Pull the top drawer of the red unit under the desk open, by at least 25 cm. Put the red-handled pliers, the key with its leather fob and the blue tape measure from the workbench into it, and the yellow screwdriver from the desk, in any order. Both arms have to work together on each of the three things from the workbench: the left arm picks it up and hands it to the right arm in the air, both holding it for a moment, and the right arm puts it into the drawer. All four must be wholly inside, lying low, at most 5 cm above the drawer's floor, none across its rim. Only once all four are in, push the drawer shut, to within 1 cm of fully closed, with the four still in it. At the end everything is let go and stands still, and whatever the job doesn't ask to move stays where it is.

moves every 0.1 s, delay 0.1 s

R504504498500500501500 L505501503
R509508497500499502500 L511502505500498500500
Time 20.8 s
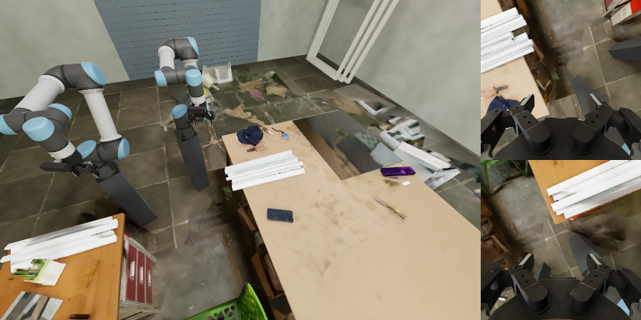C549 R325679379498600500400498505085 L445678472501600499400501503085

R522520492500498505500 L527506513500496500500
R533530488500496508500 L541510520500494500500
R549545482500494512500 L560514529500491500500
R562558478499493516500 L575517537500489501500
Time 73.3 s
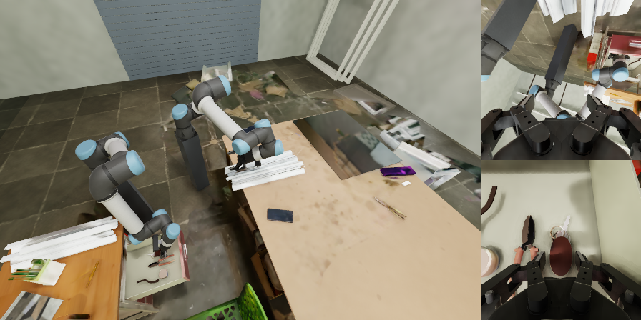C549 R373827335452586483467500594049 L482702422412546507509532406085

hold
hold
hold
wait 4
R503493500
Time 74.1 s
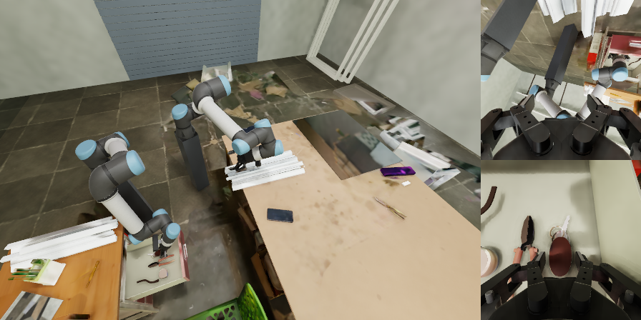C549 R372827336452586483467500594049 L482702422412546507509532406085

R505486501
R510467503
R515449504
R521428506
R525411507
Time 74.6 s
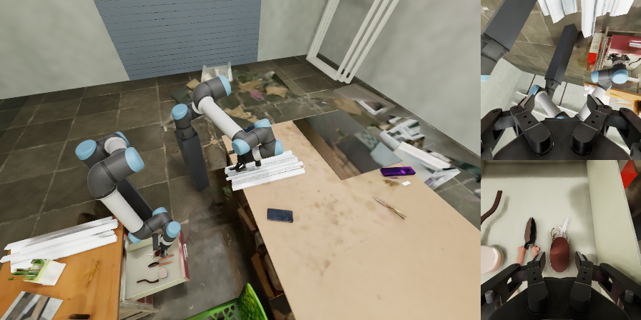C549 R374821336452586483467500594049 L482702422412546507509532406085

R523399507
R520391506
R511386503
R504382501
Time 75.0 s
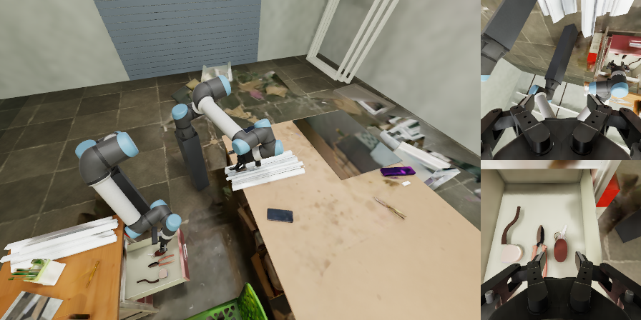C549 R380796338452586483467500594049 L482702422412546507509532406085

R493380497
R484379495
R476380490
R469381486
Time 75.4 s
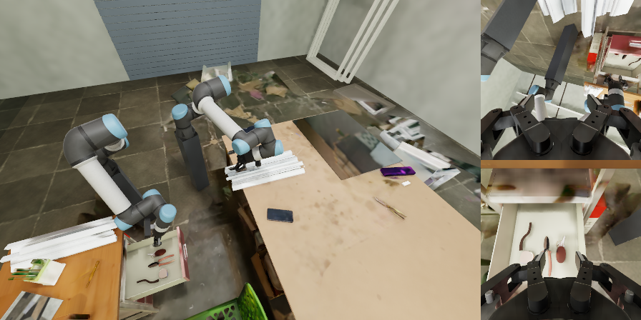C549 R379771338452586483467500594049 L482702422412546507509532406085

R460392476500504499500
R452402466500507499500
R448423459500525499500
R447441454500543500500
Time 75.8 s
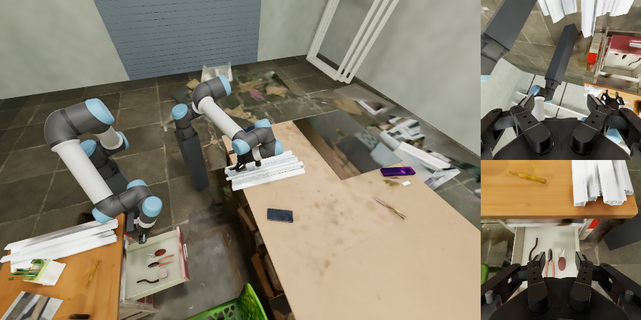C549 R369743331452586485470500596049 L482702422412546507509532406085

R445461447500559500496
R443474442500570500500
R438486434500577500494
R434494428500580500490
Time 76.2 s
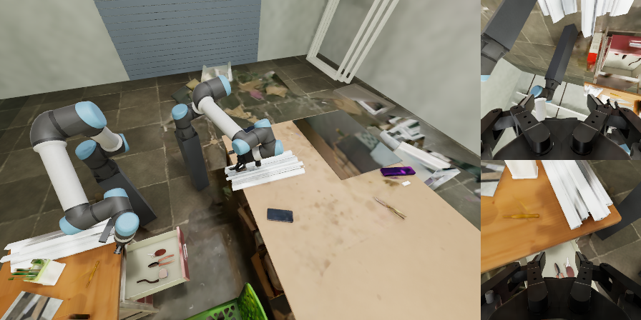C549 R358734320450586506511500599048 L482702422412546507509532406085

R431499424500581501495
R430502421500582501500
R433504424500578501500
R437504427500573500500
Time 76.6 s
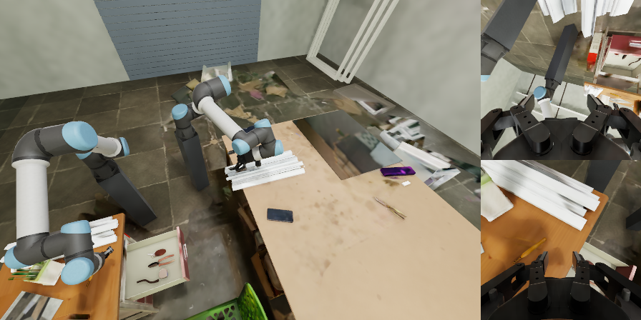C549 R343734303464587535570500571040 L482702422412546507509532406085

R445504437500563500500
R453503445500554500500
R464503458500541500500
R473502468501531500500
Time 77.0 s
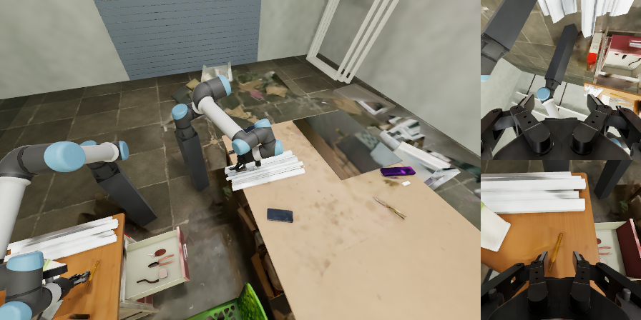C549 R329735287488587548597500524041 L482702422412546507509532406085

R482501479501520500500
R489501487500512500500
R493501493500506500500
R496500496500503500500
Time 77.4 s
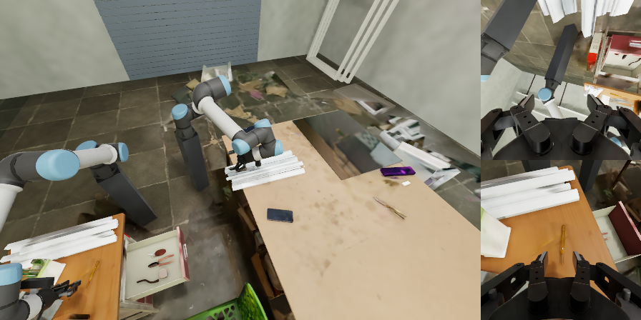C549 R324735281498586550600500505041 L482702422412546507509532406085

R498500498
R498500498
R499500498
hold
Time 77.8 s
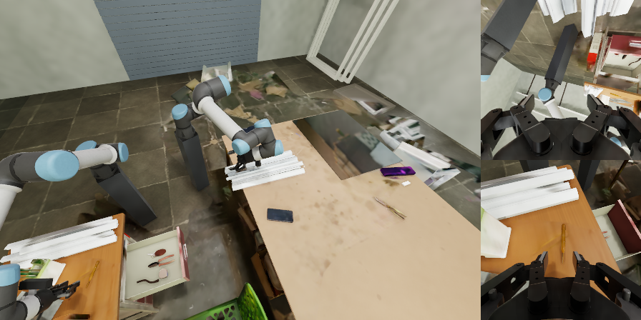C549 R324735280498586550600500503041 L482702422412546507509532406085

hold
hold
hold
hold
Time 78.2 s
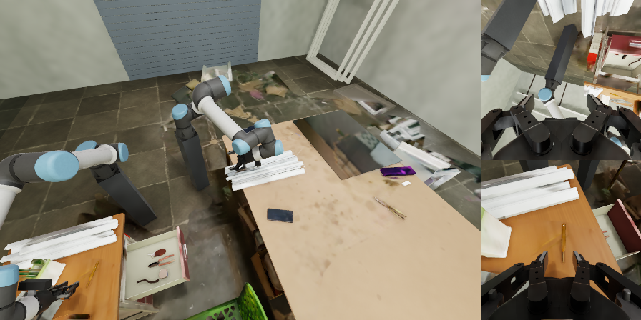C549 R324735280499586550600500503041 L482702422412546507509532406085

R501502506
R502504510500501500500
R504514522500502500500
R506521532500504500500
R506532537499503500500
R506541539
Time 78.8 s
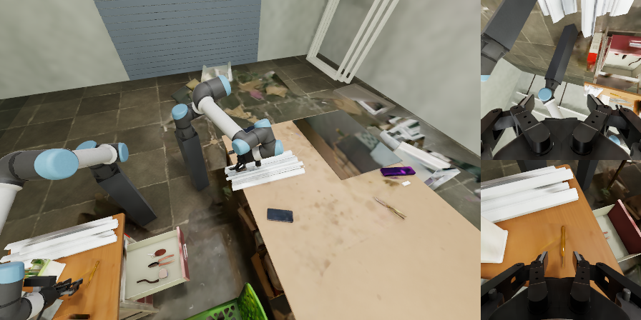C549 R324739284500586551600500501041 L482702422412546507509532406085

R504540534
R503536528
R503530523
R502525518
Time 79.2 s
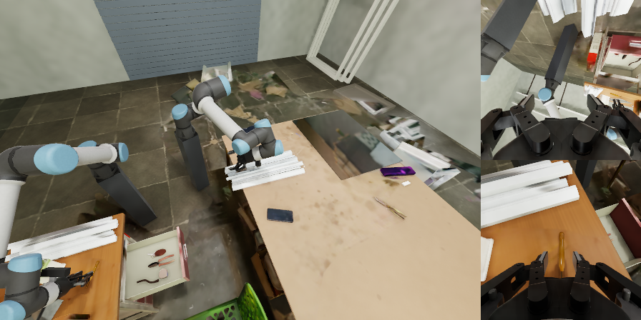C549 R325749292500586551600500499041 L482702422412546507509532406085

R502520515
R502517513
R502510509
R502505506
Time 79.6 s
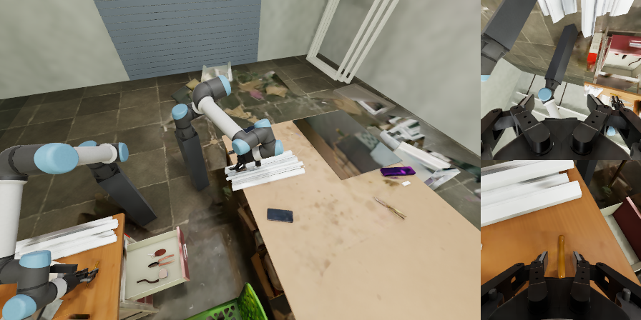C549 R325755297500586551600500499041 L482702422412546507509532406085

R502501503500500500460
R501499502500500500460
R501498501500500500460
R501498501
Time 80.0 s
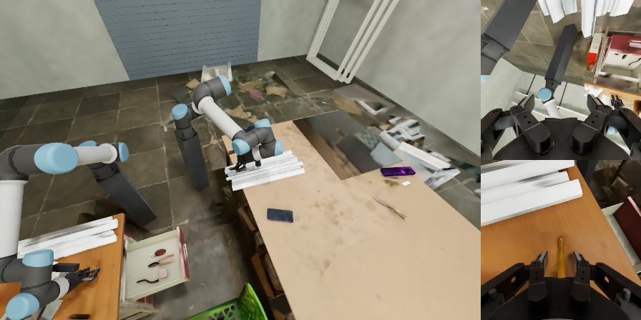C549 R325756297500586551600500499029 L482702422412546507509532406085

R501498501500500500471
R501498500500500500487
R501499500500500500490
R500499500500500500490
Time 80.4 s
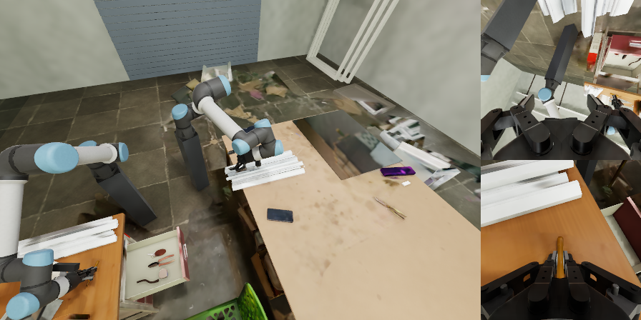C549 R325756297500586551600500499010 L482702422412546507509532406085

R500500500500500500490
hold
R501493500
R502487501
R509468505
R515450509
R532441518499498500490
R547437526499496500490
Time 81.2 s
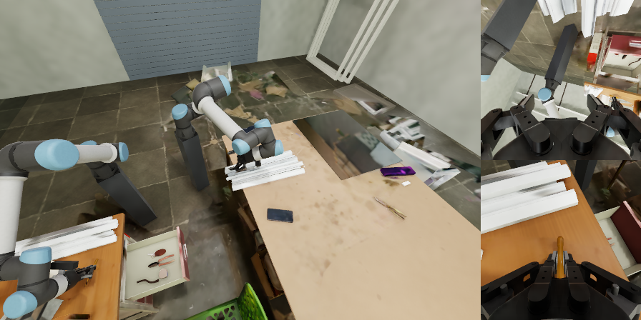C549 R328747299500586551600500499010 L482702422412546507509532406085

R549450528499477500490
R547464527500459500490
R548479528500442500490
R551489528500430500490
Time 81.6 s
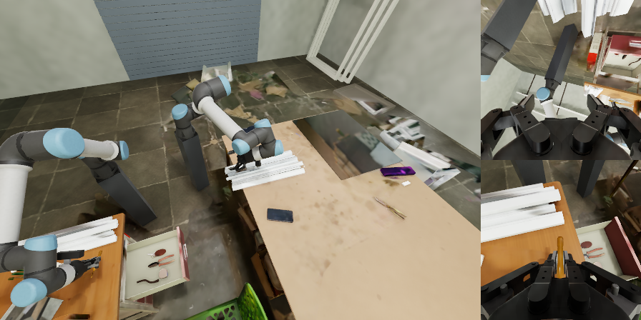C549 R339736306490586549598500520010 L482702422412546507509532406085

R560495532500423500490
R568499536500420500490
R572502538500418500490
R574504539500417500490
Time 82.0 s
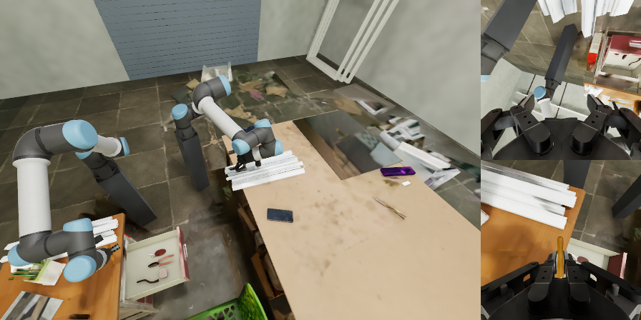C549 R352735313466587536572500569010 L482702422412546507509532406085

R570509536500417501490
R566513533500417501490
R561524531500428501490
R558534529500438501490
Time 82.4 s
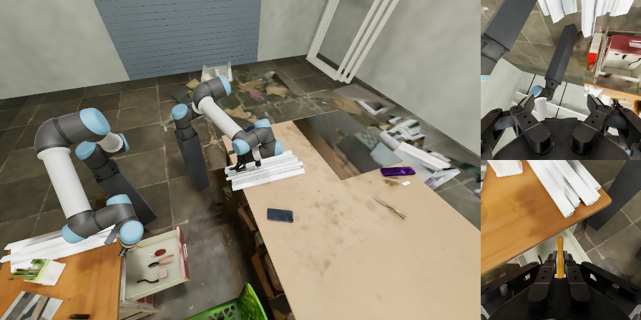C549 R369737322451587506512500599010 L482702422412546507509532406085

R550556526500458501490
R544575523500473501490
R532594517500486501490
R522606512500493501490
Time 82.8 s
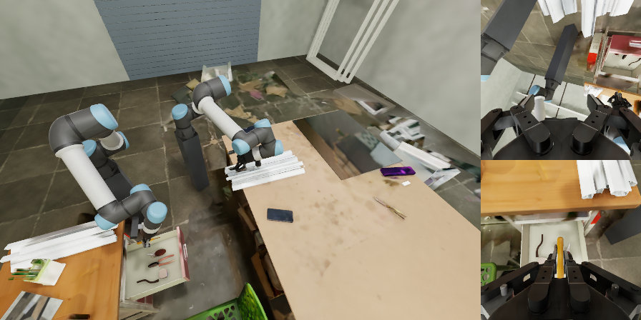C549 R382748328452587486471500596010 L482702422412546507509532406085

R511612508500497501490
R503614505
R495612503
R489609501
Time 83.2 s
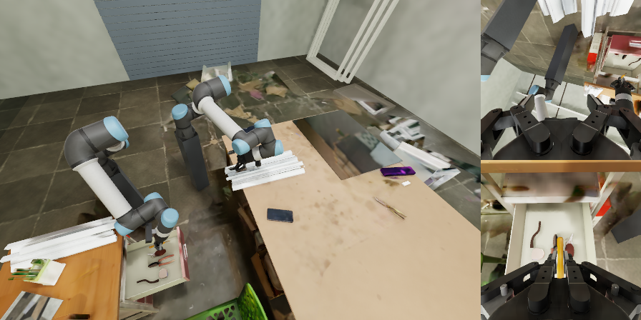C549 R386777330453586483467500595010 L482702422412546507509532406085

R483606500
R478604498
R477594497
R477586497
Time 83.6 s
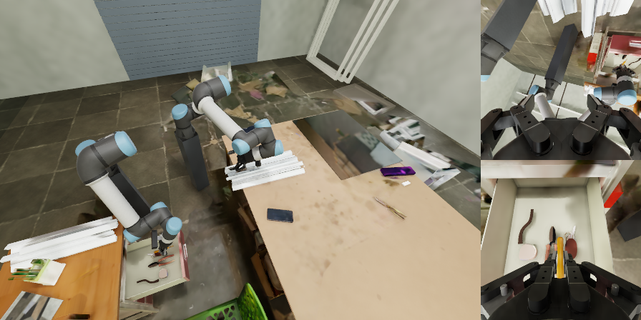C549 R383798331452586483467500594010 L482702422412546507509532406085

R480571497
R483559497
R486548497
R488539497
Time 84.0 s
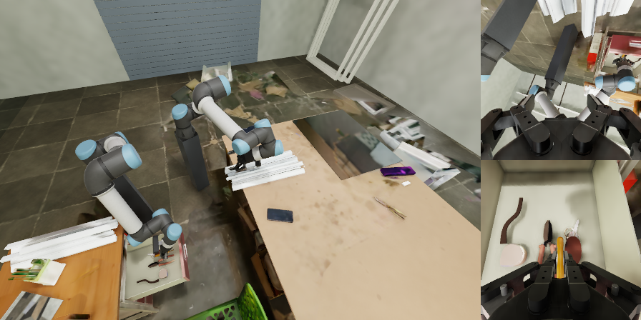C549 R379817330452586483467500594010 L482702422412546507509532406085

R491528498
R493519498
R495512499500500500515
R496508499500500500515
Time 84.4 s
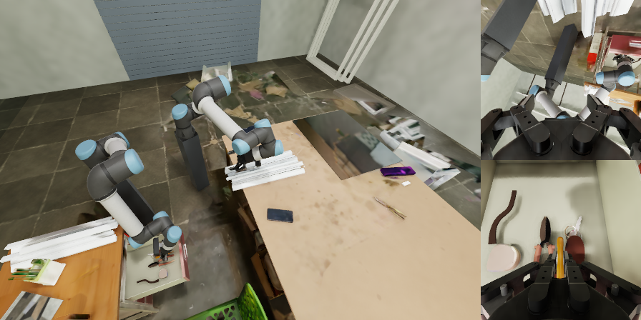C549 R377822329452586483467500594010 L482702422412546507509532406085

R497505499500500500515
R498503500500500500515
R501495500500500500511
R503487501
